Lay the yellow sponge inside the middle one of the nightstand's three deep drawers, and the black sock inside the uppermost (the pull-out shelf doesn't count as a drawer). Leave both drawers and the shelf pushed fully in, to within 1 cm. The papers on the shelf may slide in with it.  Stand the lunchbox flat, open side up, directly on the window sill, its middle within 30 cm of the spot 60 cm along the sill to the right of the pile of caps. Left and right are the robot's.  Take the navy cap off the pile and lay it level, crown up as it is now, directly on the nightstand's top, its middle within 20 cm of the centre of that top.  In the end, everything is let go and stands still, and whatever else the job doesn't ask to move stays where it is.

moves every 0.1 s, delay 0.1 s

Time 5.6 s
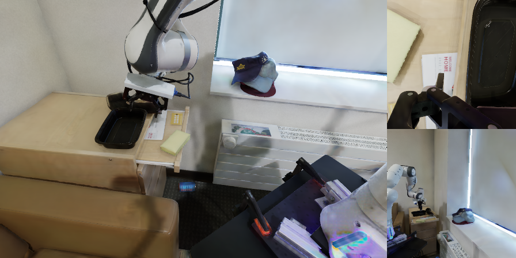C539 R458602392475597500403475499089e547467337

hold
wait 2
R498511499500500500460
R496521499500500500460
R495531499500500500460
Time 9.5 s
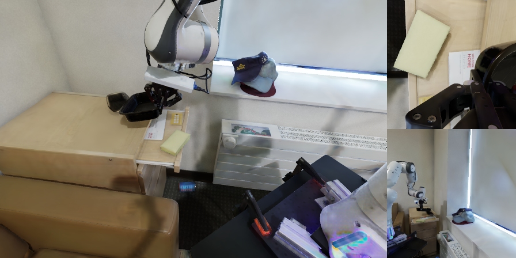C539 R474597392475597498403475503009e556459335

R518489494503498501492
R516489494503498501491
R515489494503498502492
R515489494503498502492
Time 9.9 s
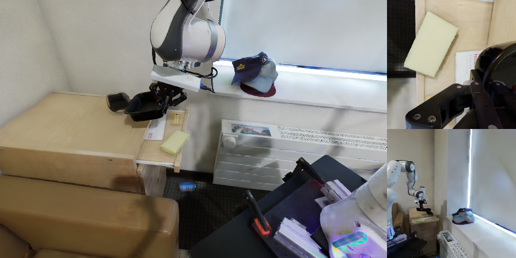C539 R478596391476597498403476503009e558457334

R513490495503498502492
R510491495503498501492
R507492496503498501492
R505492496503498501492
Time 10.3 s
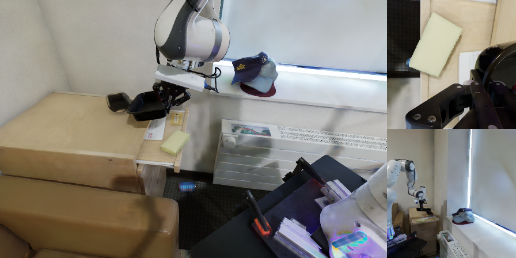C539 R480596391475597498403475503009e560456334

R505492496503498501492
R505492496503498501492
R505493496
R504495497
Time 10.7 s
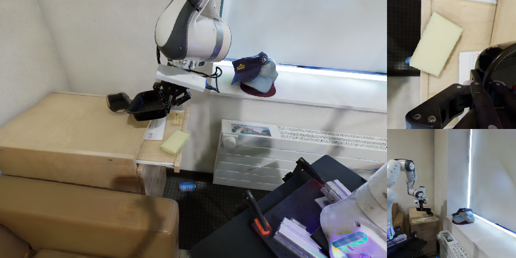C539 R480595390475597499403475501009e560455333

R502497499
hold
hold
R498502501
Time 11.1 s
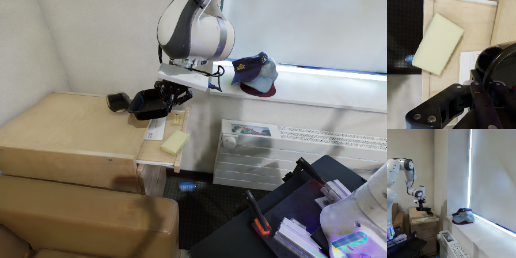C539 R481593389474597500403474500009e561453331

R498502501
R498502501
R498502501
R498502501
R498502501
R498502501
R498502501
R498502501
R498501501
R498501502
R498500502
R499500502
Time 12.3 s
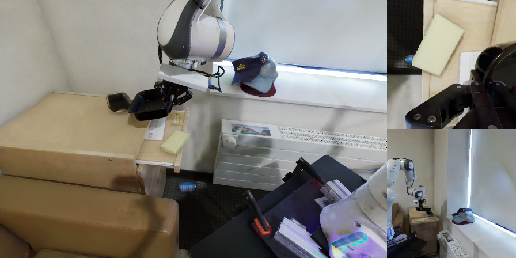C539 R481594389474597500403474500009e561454332

hold
hold
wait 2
R515498501500504500492
R530497503500508500492
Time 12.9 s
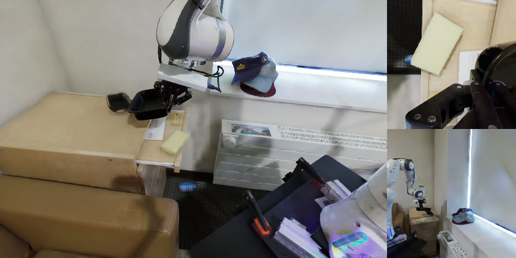C539 R481594390474597500403474501009e561454332

R544495504500511500492
R542493501500509499492
R546490498500509499492
R547487496501510499492
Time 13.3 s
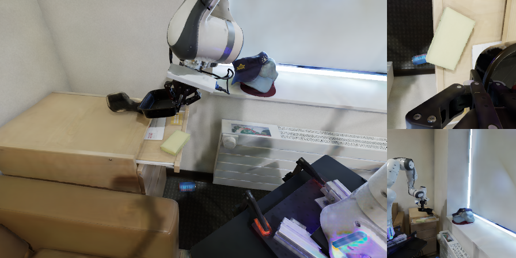C539 R489595393474596501404474509009e563453332

R551486496501511499492
R543487494501509499492
R545487495501509499492
R547487496501510500492
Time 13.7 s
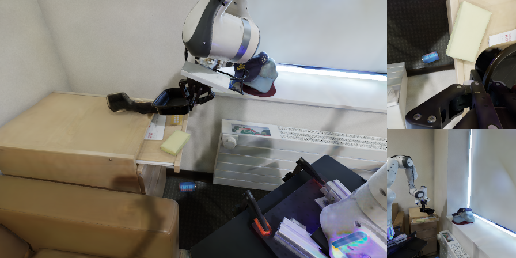C539 R502593395474597504406474521009e568449329

R553487497501511500492
R544488496501508499492
R545488496501508499492
R545488496502509499492
